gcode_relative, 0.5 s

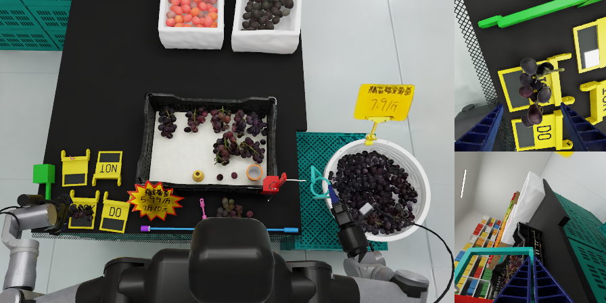R 322 -405 176, 97 20 -12, -1 -48 -88, 6. L 224 572 105, 17 10 -98, 97 -19 15, 78. Camera 79 -8 1394, 29 -1 -96, 1 -100 2

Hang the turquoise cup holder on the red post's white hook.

T1 G91 G1 X-1.9 Y9.6 Z-8.4 A-0.1 B0.2 C-0.1 S0.0
T2 G91 G1 X0.0 Y0.0 Z0.0 A0.0 B0.0 C0.0 S78.0
